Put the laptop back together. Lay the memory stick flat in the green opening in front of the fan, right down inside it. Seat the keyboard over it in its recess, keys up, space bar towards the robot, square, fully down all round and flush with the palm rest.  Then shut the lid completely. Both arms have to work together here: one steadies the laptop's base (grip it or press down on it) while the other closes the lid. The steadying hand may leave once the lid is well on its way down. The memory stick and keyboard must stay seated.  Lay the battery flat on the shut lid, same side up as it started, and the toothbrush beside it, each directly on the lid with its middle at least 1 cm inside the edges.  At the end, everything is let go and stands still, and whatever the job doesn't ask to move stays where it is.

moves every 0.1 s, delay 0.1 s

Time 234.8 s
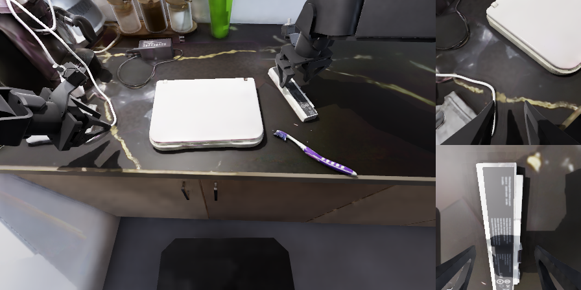C561 R554597352500600501595499531070e601514302 L439588311535578551572513432035e370516240

R499509500
R500508501500500501500
R500508501
R500508500
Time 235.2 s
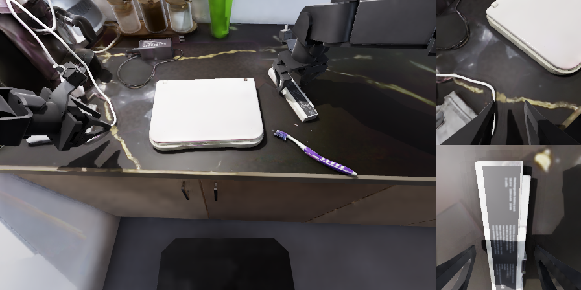C561 R553601352500600500595500531070e601516302 L439588311535578551572513432035e370516240

R499505500
hold
hold
hold
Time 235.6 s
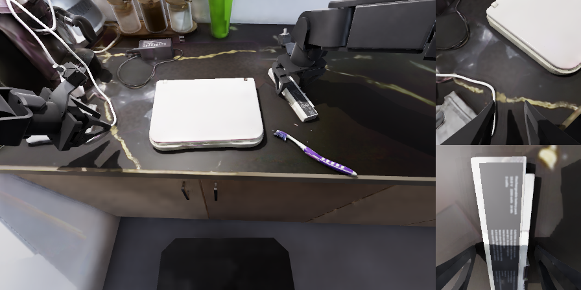C561 R553603351500600500595500531070e600517302 L439588311535578551572513432035e370516240

hold
R501500500501500500492
R501500500500500500492
R501500499500499500485
R501500500500500500485
R501500500500500500485
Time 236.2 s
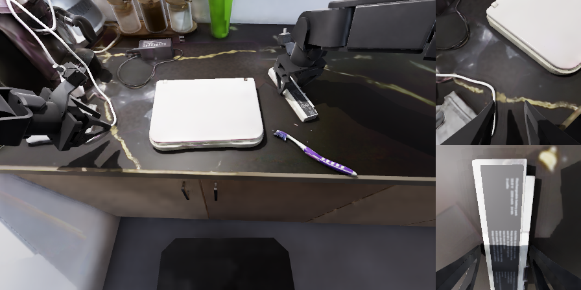C561 R553603352499600501595500532054e600517302 L439588311535578551572513432035e370516240

R500500500500500500485
R501500500500500500485
R500500500500500500485
R500500500500500500492
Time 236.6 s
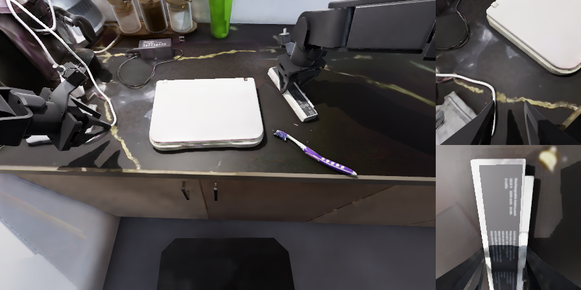C561 R553603352499600501595500532043e600517302 L439588311535578551572513432035e370516240

R500500500500500500492
R501500500500500500492
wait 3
R500477500
R500455500
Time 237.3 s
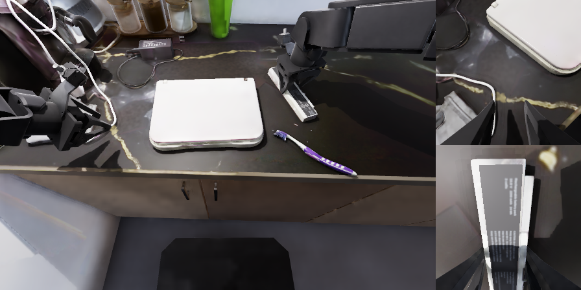C561 R553603351500600500595500532043e600517302 L439588311535578551572513432035e370516240

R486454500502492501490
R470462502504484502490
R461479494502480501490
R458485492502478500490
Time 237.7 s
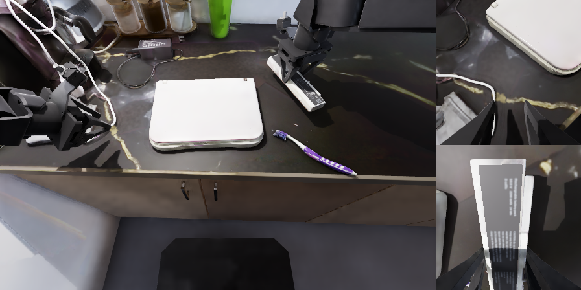C561 R549592350500600499591501542043e600511302 L439588311535578551572513432035e370516240

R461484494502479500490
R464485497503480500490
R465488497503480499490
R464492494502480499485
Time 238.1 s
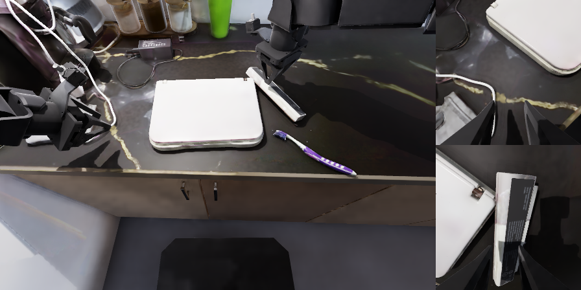C561 R535590347499600500575501566031e593509305 L439588311535578551572513432035e370516240

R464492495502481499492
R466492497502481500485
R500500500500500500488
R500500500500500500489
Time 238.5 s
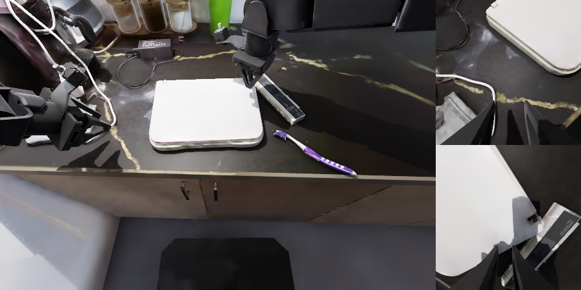C561 R522590343499600500556500583011e586509307 L439588311535578551572513432035e370516240

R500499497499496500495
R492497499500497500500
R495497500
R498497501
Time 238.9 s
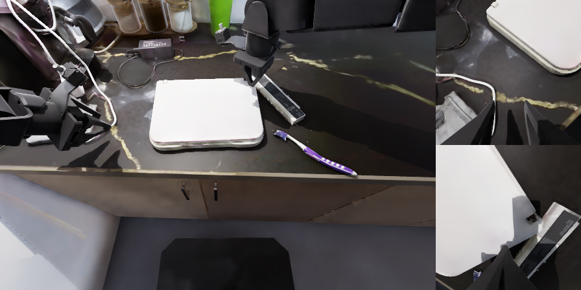C561 R523590343499600500555501583000e586509307 L439588311535578551572513432035e370516240

R498497501
R510498503501508500540
R521501505501516500540
R518502501500511500540
R517502500499509500530
